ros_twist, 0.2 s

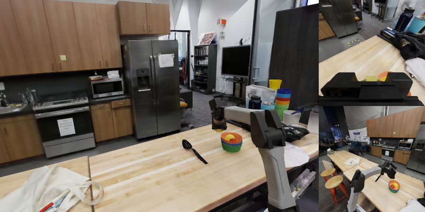R 503 -179 105, 59 -58 -56, -68 -73 4, 25. Camera -213 547 572, 87 -41 -29, -44 -90 -6

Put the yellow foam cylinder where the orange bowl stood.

twist: {linear: {x: 0.012, y: 0.109, z: -0.004}, angular: {x: 0.01, y: 0.03, z: 0.33}}
gripper: {position: 0.000}
